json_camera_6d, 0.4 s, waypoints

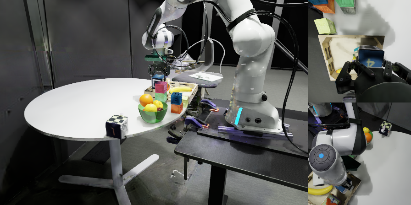R 33 -147 1441, 1 93 38, -94 -13 33, 80. Camera 511, 0 -93 -37
{"arm": {"position": [0.033, -0.147, 1.441], "rotation": [-0.354, 0.357, -0.864, -0.935, -0.126, 0.331], "gripper": 0.080}}

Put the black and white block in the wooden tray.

{"arm": {"position": [0.032, -0.106, 1.456], "rotation": [-0.338, 0.351, -0.873, -0.941, -0.118, 0.318], "gripper": 0.040}}
